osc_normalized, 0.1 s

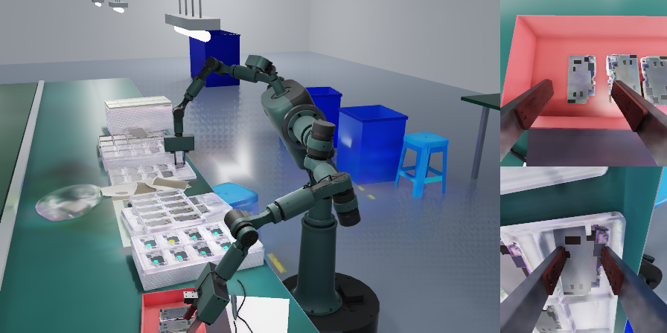R 645 -564 30, 1 -1 -100, -100 -7 -1, 36. L 641 814 77, 54 1 -84, 2 -100 0, 60. Base. Head 11 62. Camera 642 1836 871, -14 -93 -34, -99 15 0

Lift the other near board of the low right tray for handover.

[0.011, -0.003, 0.031, -0.001, -0.005, -0.001, 0.18, 0.000, 0.000, 0.000, 0.000, 0.000, 0.000, -0.40, 0.000, 0.000, 0.000, 0.000, 0.000]
